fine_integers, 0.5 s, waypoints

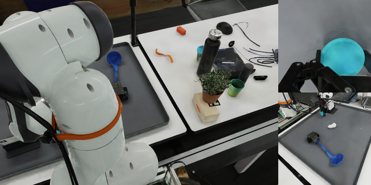R 351 162 27, -1 -2 -100, -86 52 -1, 72. Camera -207 -11 869, 60 -22 -77, -34 -94 0
35131,16179,2691,15371,-27200,283,7243

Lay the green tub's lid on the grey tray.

36467,16792,1099,15137,-27500,12,3293
